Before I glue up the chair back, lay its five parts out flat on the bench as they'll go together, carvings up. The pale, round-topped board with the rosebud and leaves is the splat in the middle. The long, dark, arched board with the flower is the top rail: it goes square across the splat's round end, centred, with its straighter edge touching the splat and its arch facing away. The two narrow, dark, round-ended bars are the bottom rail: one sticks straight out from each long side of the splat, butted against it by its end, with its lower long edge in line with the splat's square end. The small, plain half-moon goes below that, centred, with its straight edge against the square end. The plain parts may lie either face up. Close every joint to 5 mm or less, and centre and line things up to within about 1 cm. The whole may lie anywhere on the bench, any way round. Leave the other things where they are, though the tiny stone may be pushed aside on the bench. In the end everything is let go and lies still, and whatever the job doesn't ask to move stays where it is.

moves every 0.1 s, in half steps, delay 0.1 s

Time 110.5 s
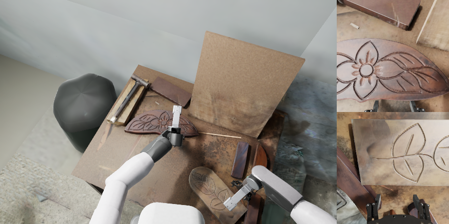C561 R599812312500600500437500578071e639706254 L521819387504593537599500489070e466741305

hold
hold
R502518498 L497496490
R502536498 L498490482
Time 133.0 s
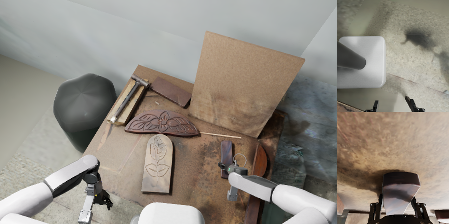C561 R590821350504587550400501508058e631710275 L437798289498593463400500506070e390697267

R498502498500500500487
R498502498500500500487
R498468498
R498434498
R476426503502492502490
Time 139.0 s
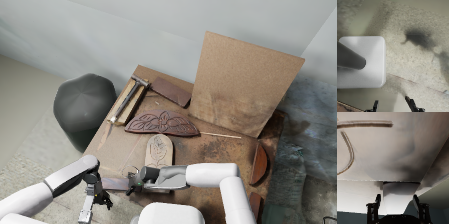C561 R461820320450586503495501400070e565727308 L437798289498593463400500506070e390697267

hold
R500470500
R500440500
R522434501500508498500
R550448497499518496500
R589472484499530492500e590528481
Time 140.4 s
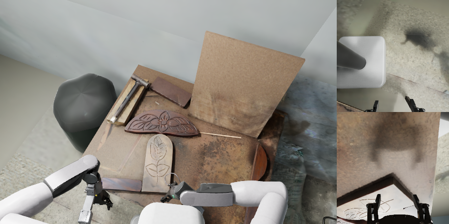C561 R518810309476595523432501427070e611731289 L437798289498593463400500506070e390697267

R635506467489544491500
R633504471489546491500
R635504469489546491500
R635504471489546493500
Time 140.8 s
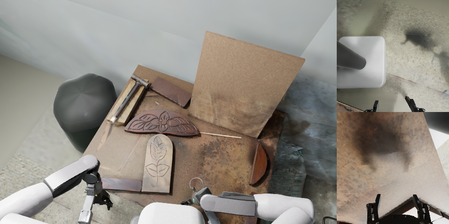C561 R545811303489597520412500452070e627724273 L437798289498593463400500506070e390697267

R637506469487546496500
R637504471487546496500
R640504473487546494500
R640502473489546495500
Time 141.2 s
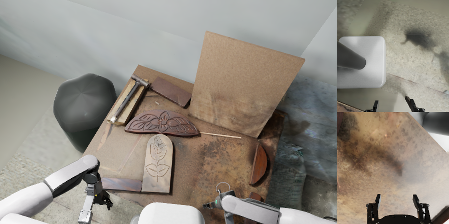C561 R572812296497599513402499482070e638712255 L437798289498593463400500506070e390697267

R640504473490548497500
R638504473488546498500
R634502475488544498500
R612502480492538499500
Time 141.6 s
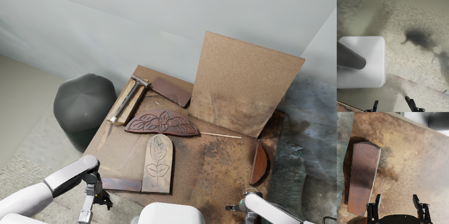C561 R599813290500600503401499514070e641701239 L437798289498593463400500506070e390697267

R593500485494530499500
R563500489494520499500
R542500496498514500500
R518500501500506502500
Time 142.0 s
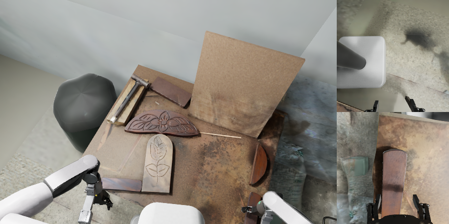C561 R612813287500600500405500530070e640696233 L437798289498593463400500506070e390697267

R508500501
hold
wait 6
R500518500
R502536502500502500500
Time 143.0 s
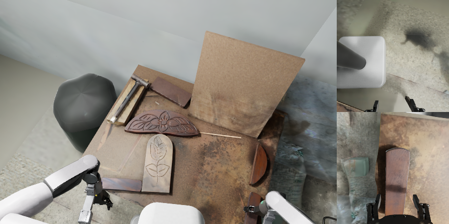C561 R613814288500600501405500531070e640697233 L437798289498593463400500506070e390697267

R502544498
R499546496
R499530494
R499516494
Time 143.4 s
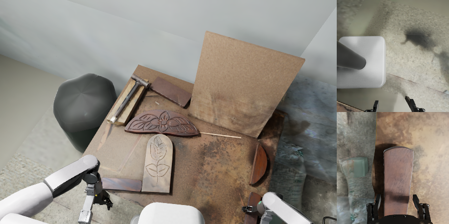C561 R614822288500600500405500531070e641699237 L437798289498593463400500506070e390697267

R502506498500500498468
R500502498500500498468
R499502496500500500480
R497502496500500500487
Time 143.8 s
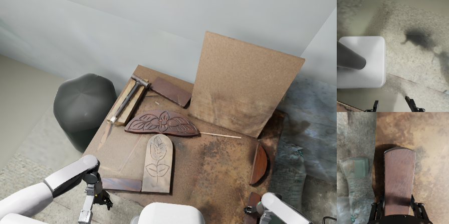C561 R614822288500600500405500532052e641700238 L437798289498593463400500506070e390697267

R499502496500500500487
R499502496498500500487
R499466496
R500432498
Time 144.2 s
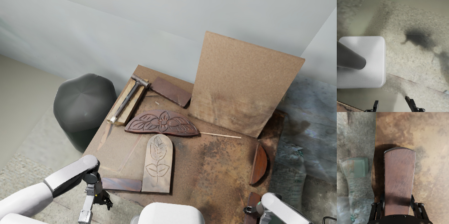C561 R613821286500600498405500531052e640699237 L437798289498593463400500506070e390697267

R486428518504510499490
R469440524504520499490
R430468536504534499490
R404488548504548499490
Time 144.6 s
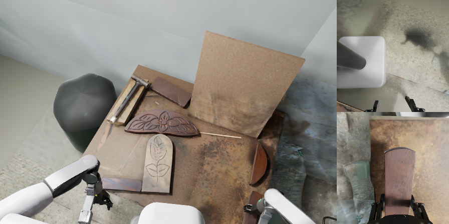C561 R607809290501600499412501548052e640699237 L437798289498593463400500506070e390697267

R380500549502552502490
R380502551502554502490
R374504552500552502490
R376504552500552502490
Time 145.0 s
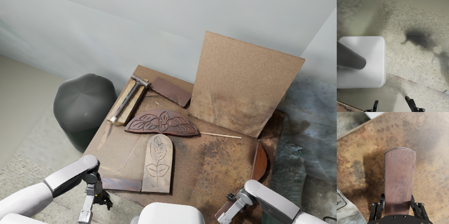C561 R584810299501600499440502580052e638710253 L437798289498593463400500506070e390697267

R374504552502554502490e455584597
R376504550502554502490e441584595
R379506541501552504490
R388504540500548502490
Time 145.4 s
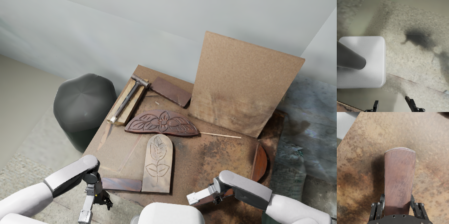C561 R560812309501600500478500598052e628725272 L437798289498593463400500506070e390697267

R406504535500540502490
R421502527501532504490
R448500519500522502490e461528526
R465500513500514502490e466554491
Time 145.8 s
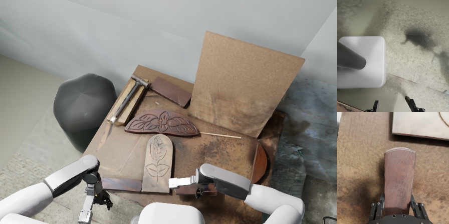C561 R545812315500600500502500600052e617735281 L437798289498593463400500506070e390697267

R482502504498508500490e482538486
R489502493
hold
R501496504
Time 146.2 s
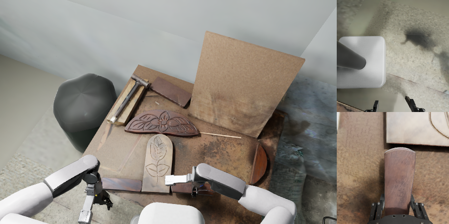C561 R543813316500600499505501600052e614740280 L437798289498593463400500506070e390697267

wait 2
R504504501500500500490
R508510499
R506532499
R504550497e497508496
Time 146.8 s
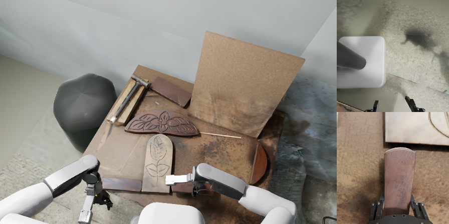C561 R544815317500600500505500600052e614740280 L437798289498593463400500506070e390697267

R501542494e498500502
R504524499
R495508505
R488504500
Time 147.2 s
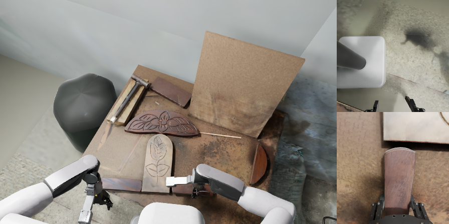C561 R544821316500600499506501600052e613741280 L437798289498593463400500506070e390697267

R488502500
R492500501e498486516
R496500503e500486514
R503498508
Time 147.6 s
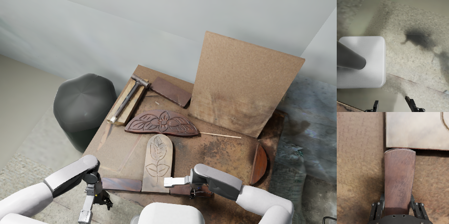C561 R542821315499600499505501600052e612741281 L437798289498593463400500506070e390697267

R503498504
hold
hold
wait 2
R500500500500500500520
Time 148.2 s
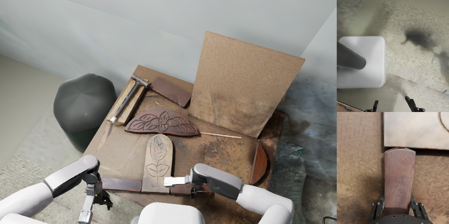C561 R542821316500600499505501600052e612740282 L437798289498593463400500506070e390697267

R500500500500500500520
R500500500500500500514
hold
hold
